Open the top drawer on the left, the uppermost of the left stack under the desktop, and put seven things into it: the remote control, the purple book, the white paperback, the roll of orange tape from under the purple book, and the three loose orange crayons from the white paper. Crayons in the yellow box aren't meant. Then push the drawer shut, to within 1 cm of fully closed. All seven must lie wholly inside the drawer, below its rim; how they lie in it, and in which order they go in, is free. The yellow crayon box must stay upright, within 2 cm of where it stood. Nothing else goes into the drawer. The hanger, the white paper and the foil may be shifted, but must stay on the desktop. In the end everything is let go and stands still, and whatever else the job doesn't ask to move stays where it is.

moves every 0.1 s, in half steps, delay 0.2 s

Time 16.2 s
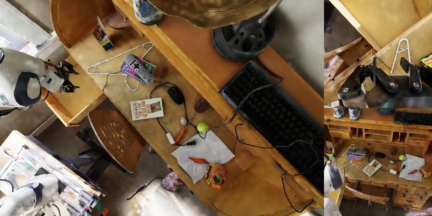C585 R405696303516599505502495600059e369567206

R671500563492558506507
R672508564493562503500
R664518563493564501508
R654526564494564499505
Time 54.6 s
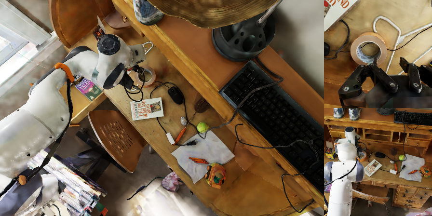C585 R468708319506599510412501548056e402599219

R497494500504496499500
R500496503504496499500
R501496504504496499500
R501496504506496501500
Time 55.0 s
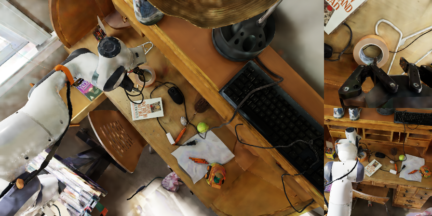C585 R467708317506599510412501548056e402597218

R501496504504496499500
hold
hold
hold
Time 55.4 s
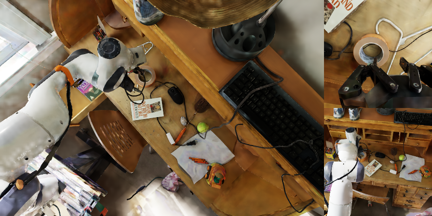C585 R468707318507599511412501547056e402597218

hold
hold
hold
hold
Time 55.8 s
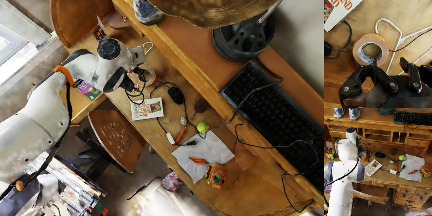C585 R467707318507599512411500546056e402597217

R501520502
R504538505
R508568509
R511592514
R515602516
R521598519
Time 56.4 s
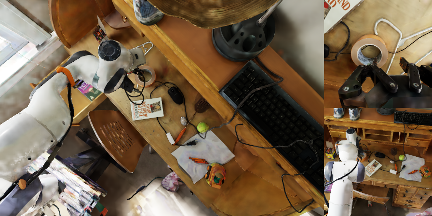C585 R466711318506599512411499546056e403598218

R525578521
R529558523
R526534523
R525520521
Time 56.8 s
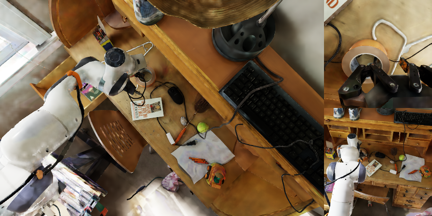C585 R466724318504599512411498546056e405605220

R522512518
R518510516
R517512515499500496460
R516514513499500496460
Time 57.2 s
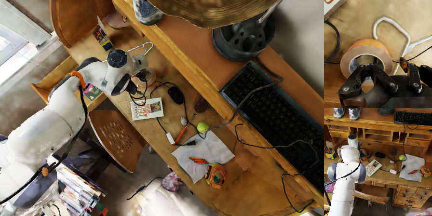C585 R467725319505599513411498546057e406608221

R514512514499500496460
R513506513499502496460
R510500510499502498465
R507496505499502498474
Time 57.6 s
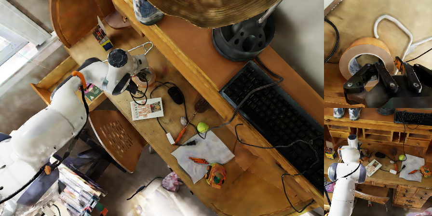C585 R468727320506599513411499545025e406610222

R503496500498502501477
R502496496498502501477
R501496494498502501477
R501496494
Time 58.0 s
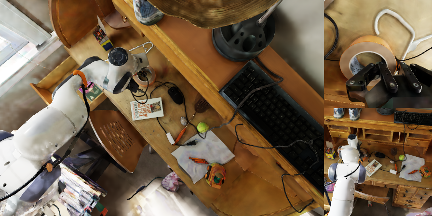C585 R469727321507599513411500546022e406611222

R499496496
R499496496
R499496496
R497478497
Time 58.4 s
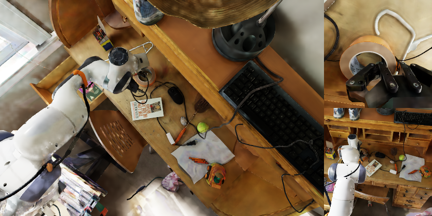C585 R469727321506599512411500546022e406611222

R496460495
R487440493
R478426489
R472430487
R465442482
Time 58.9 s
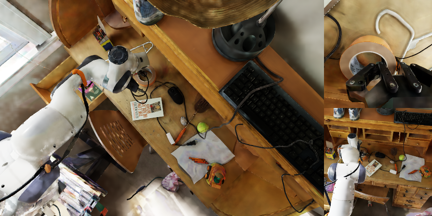C585 R470723321507599512412501547022e406609222

R467462481
R471478480
R475488482
R477490485
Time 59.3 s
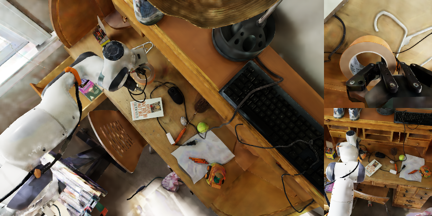C585 R468717321508599512412501547022e404605221

R482490487
R483488488
R484488490
R487494490
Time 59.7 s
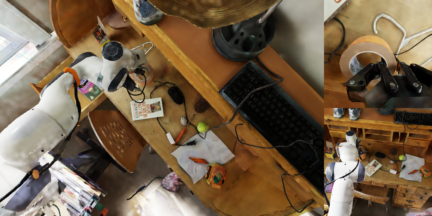C585 R467717320507599512412501547022e404603220

R489500493
R496504498
R500506503
R502504506
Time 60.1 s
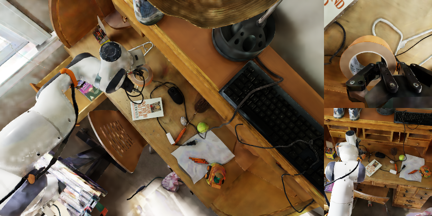C585 R465715319506599511411500546022e404601219

R503502507
R505502506
R504502505
R504502505
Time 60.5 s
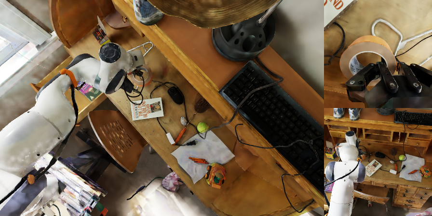C585 R465715319506599512411500546022e404600219

R503502503
R503502503
R503502503
R486494498
R471486495500502500490
R435470483500506500490
R404454470497508500490
R366442454494510499490
R337434441494512499490
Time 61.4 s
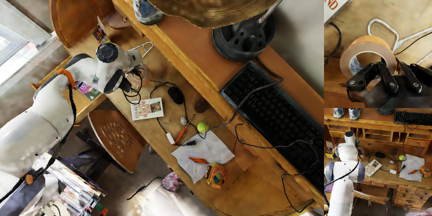C585 R460714320505599514413498548022e401596218

R317442432493512498490
R308454421493512498490
R307466417495514497490
R310474417495514497490
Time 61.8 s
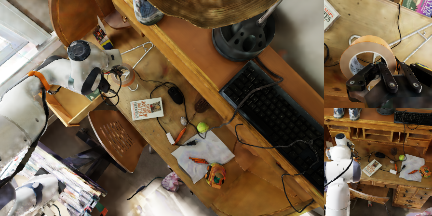C585 R439708317505599512415497553022e394585214

R314478419495514497490
R316478422495514497490
R322476425497514497490
R323474427497514497490
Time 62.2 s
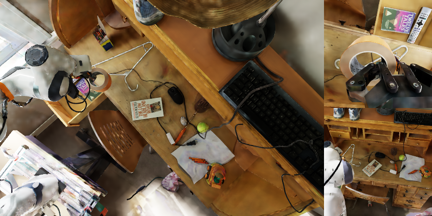C585 R409705310504599510419498558022e381573210

R327484429497516497490
R328492430498516494490
R340524431499518496490
R351552433497518497490
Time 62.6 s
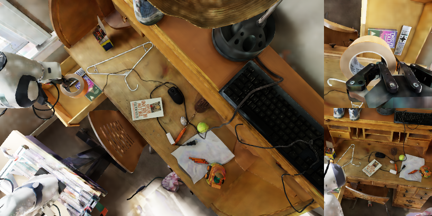C585 R377704302504600508423498564022e369567206

R391600438499518498490
R429638447499516498490
R468670457497514500490
R488692466496512501490
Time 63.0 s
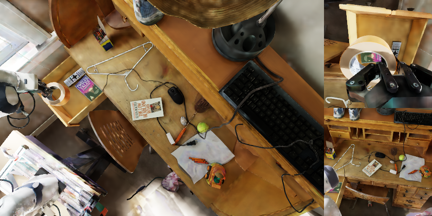C585 R355715293507599508429499570022e363568210

R501692476496508501490
R508684488497506500490
R512664498
R514646504
